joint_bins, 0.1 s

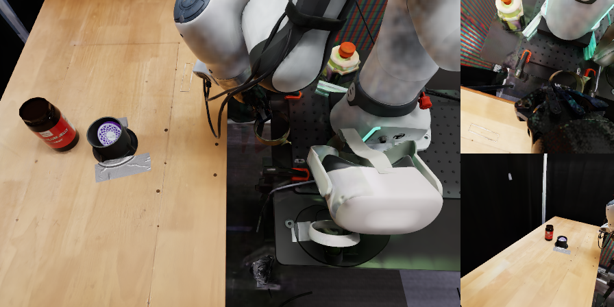R joints 2 -5 5 -168 -9 140 -6, 220 5 63, -38 -15 -91, -33 95 -2, 4. Camera 274 405 621, 3 -46 -89, -100 -7 0

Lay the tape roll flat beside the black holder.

128 128 128 128 129 128 127 1
